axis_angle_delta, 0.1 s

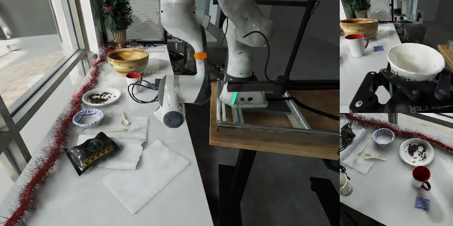R 296 75 133, 16 -96 -22, -99 -17 0, 81. Camera 156 944 596, 15 -82 -55, -98 -18 0

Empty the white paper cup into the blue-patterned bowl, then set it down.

position: 3.0 0.5 0.0; rotation: 0.01 0.01 1.00 5.6; gripper: 8.1
